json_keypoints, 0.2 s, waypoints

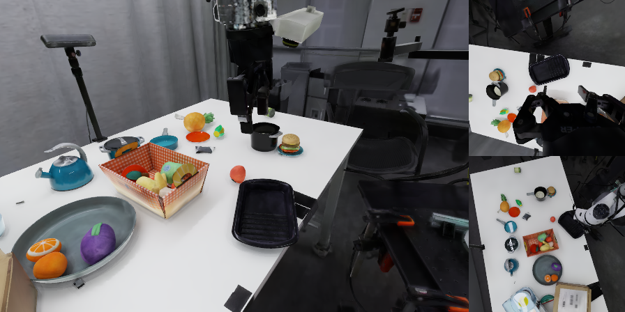R 506 -45 284, -9 -6 -99, 31 95 -9, 78. Camera 487 398 459, 12 -86 -49, -99 -13 -2
{"arm": {"points": [516.6, -37.4, 403.1, 490.9, -91.7, 288.2, 521.2, 1.4, 279.4]}}

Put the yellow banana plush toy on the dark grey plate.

{"arm": {"points": [556.7, -53.6, 383.3, 526.9, -100.3, 267.4, 569.6, -19.4, 260.2]}}
